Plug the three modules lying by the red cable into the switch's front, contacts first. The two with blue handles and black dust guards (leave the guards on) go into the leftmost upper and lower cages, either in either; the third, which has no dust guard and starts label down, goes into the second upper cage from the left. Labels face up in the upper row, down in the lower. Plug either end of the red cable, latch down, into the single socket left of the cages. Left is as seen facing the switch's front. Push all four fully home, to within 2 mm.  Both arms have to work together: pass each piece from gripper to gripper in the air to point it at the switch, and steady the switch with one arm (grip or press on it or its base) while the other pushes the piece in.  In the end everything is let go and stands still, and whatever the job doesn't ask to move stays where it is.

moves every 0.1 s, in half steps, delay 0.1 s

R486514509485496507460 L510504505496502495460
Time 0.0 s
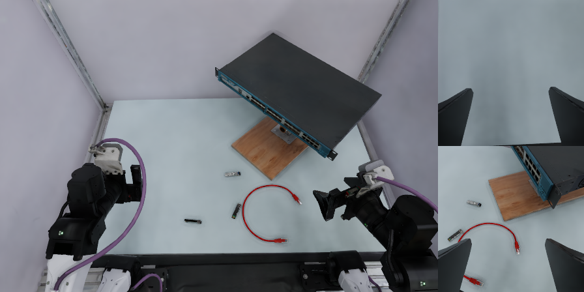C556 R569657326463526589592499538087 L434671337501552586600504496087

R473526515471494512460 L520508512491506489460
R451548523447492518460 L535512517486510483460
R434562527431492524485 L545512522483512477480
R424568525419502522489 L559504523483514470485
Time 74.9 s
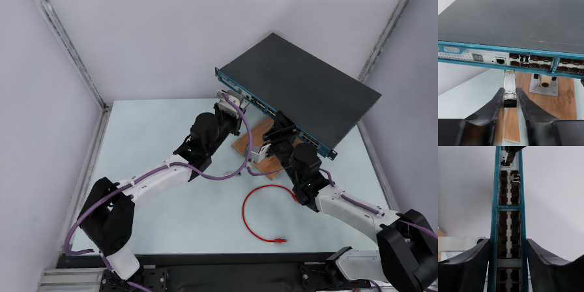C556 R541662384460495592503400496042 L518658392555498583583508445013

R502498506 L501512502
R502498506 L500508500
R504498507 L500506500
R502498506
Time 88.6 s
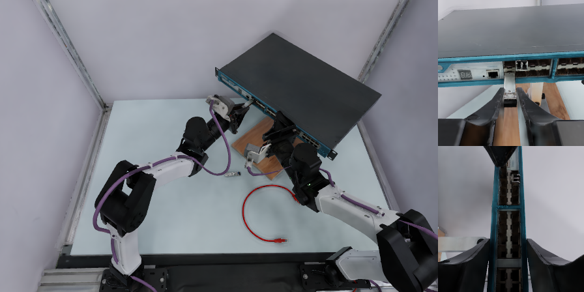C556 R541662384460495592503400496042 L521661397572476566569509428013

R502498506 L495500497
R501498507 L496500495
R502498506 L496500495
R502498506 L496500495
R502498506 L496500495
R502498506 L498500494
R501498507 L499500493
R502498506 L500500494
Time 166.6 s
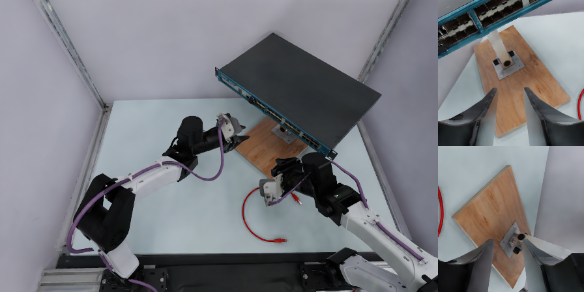C556 R545695353441561553484427566034 L521674377593507535530537412029

R559640316391502495500 L488546442536546511500
R555622314395506497500 L487548448531542508500
R551614313398510497500 L489550449528538508500
R537598321407510498500 L488552455524534506500
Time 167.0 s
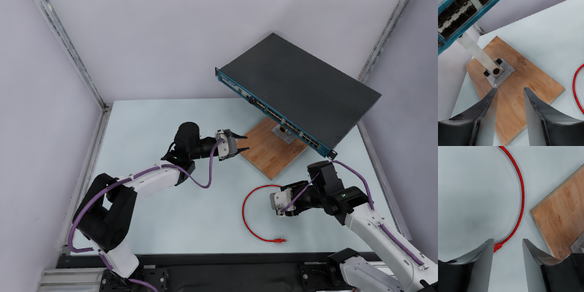C556 R554710335443578525485460590034 L521678370598506517511553416029

R527584331413510500500 L487554456519530504500
R512572359430510501500 L485550463514526504500
R498562383443510501500 L484546469511524504500
R496544415459508501500 L483536477505516503500
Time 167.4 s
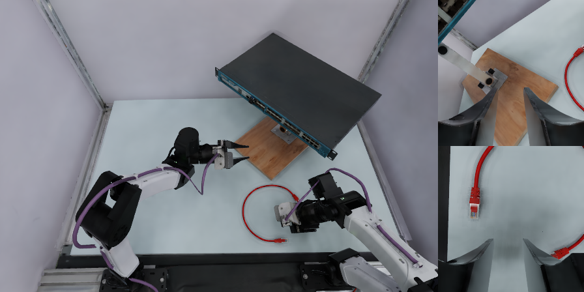C556 R556719320444583506488485598034 L522682365600506505500561421029

R495528436469506500500 L483530486501510504500
R499516456477506501500 L484528490498504504500
R502514459482504500500 L482528494495502504500
R502514459482502500500 L482528494493502504500
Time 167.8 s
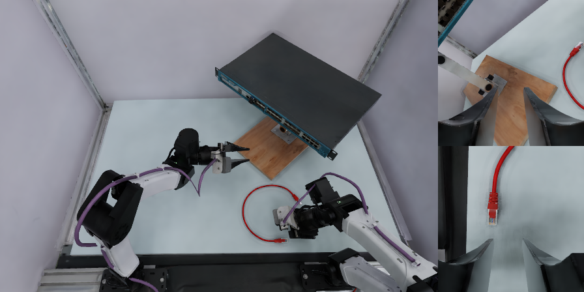C556 R555721316444583501491493599034 L522683363600506500497565424029

R504514458482500500500 L482530494491502505500
R503512463484500500500 L485526497491500505500
R504508471487500500500 L490518498494500502500
R503504482492500499500 L496514498494500502500
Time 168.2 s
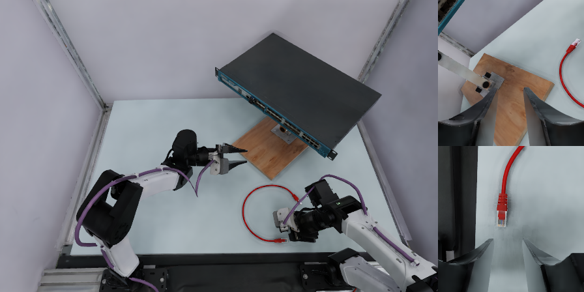C556 R555723313443582497491498600034 L520685363600507500496564423029

R502500490 L499510498
hold
hold
hold
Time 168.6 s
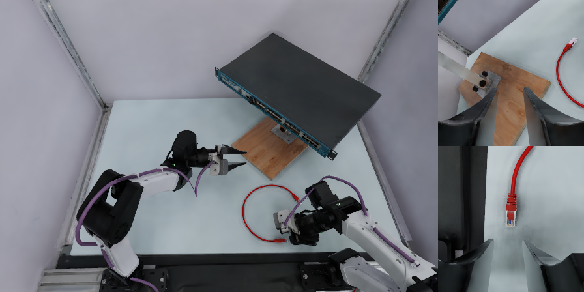C556 R556723311444582494491501600034 L520686363600507500495563422029

hold
R498498504
R498498504
R498500504
